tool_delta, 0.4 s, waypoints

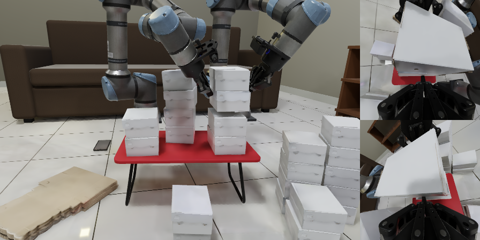R 107 141 818, 51 73 45, 5 50 -86, 0. L 245 136 827, -47 84 27, -6 -34 94, 1. Camera 569, 0 28 96, 100 -1 0

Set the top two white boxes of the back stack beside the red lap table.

R504524477500501500499 L518472493500501500499
